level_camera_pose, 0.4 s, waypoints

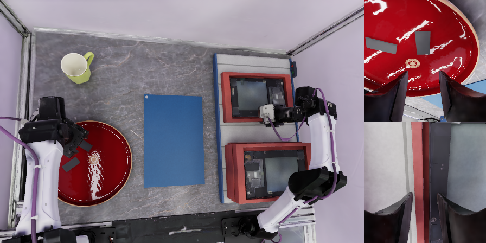R 541 830 138, -51 86 3, -4 -6 100, 35. L -159 817 28, -3 100 1, 54 0 84, 44. Camera 900, 23 96 13, 97 -23 0
R635708285449586503496494600035 L460704257497600501554500584044

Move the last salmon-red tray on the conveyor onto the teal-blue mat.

R636708282450587499496498600007 L460704257497600502555500584044
